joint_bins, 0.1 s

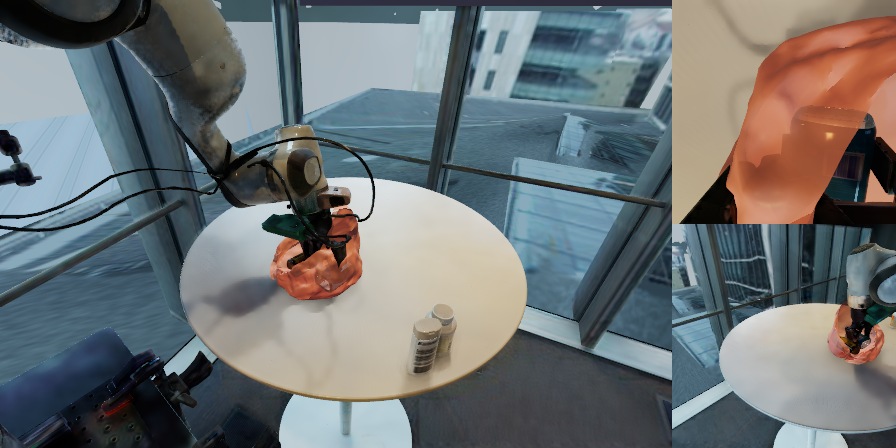R joints 8 34 -2 -114 -25 142 31, 593 21 32, -1 -26 -97, 6 96 -26, 58. Camera 163 -391 548, 63 56 -53, 66 -75 -1

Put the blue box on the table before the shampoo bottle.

128 121 129 126 130 123 126 50
